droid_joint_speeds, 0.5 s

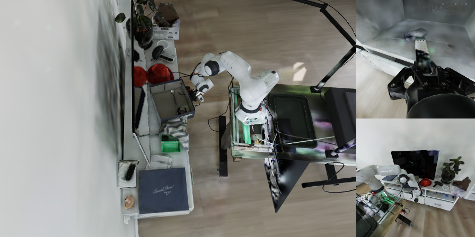R joints -48 93 3 -80 96 125 9, 456 -236 15, 73 43 -54, 50 -86 -1, 51. Camera 410 802 1783, 3 -46 -89, -100 -8 1

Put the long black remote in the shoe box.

[-0.02, -0.04, 0.00, -0.05, -0.01, -0.01, -0.03, 0.88]
